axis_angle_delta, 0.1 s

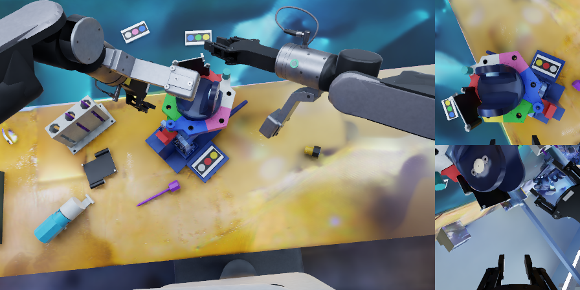R 490 -12 292, 56 76 -34, -49 63 60, 29. L 446 129 215, 12 -21 -97, -91 38 -20, 55. Camera 151 -13 854, 25 3 -97, -9 -99 -6

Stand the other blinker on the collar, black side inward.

right position: 0.8 0.7 0.6; rotation: -0.85 -0.29 0.43 5.6; gripper: 2.8
left position: -1.8 2.4 -1.9; rotation: 0.42 -0.22 -0.88 6.3; gripper: 5.5
